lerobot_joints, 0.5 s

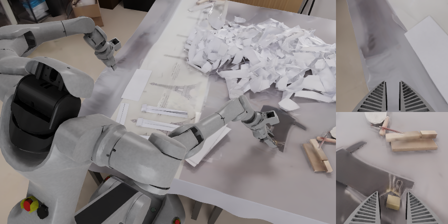R joints -16 12 34 -65 8 -35 -51, 628 -507 12, 29 -61 -74, -90 -44 1, 52. L joints -18 72 76 -100 -104 64 44, 576 438 125, 39 25 -88, -18 -92 -34, 25. Camera -163 -361 985, 55 32 -77, 50 -87 0
{"right_j1.pos": -16.1, "right_j2.pos": 12.0, "right_j3.pos": 33.7, "right_j4.pos": -65.5, "right_j5.pos": 7.7, "right_j6.pos": -34.5, "right_j7.pos": -51.2, "right_grip.pos": 44, "left_j1.pos": -17.7, "left_j2.pos": 72.2, "left_j3.pos": 75.5, "left_j4.pos": -100.0, "left_j5.pos": -104.0, "left_j6.pos": 63.8, "left_j7.pos": 43.9, "left_grip.pos": 21}

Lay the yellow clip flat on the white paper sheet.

{"right_j1.pos": -16.2, "right_j2.pos": 11.8, "right_j3.pos": 34.0, "right_j4.pos": -64.6, "right_j5.pos": 7.9, "right_j6.pos": -33.7, "right_j7.pos": -50.7, "right_grip.pos": 43, "left_j1.pos": -17.7, "left_j2.pos": 72.2, "left_j3.pos": 75.5, "left_j4.pos": -100.0, "left_j5.pos": -104.0, "left_j6.pos": 63.8, "left_j7.pos": 43.9, "left_grip.pos": 22}
